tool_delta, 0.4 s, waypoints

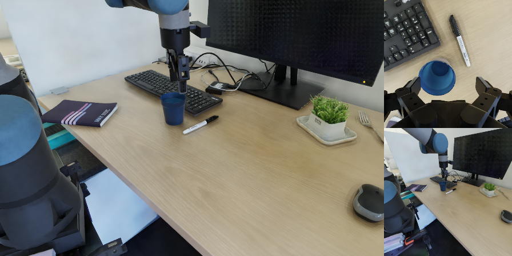R -44 276 653, 1 100 0, 32 0 -95, 85. Camera 407, -1 54 84, 100 2 0

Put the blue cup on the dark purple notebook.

R486480519500499493500
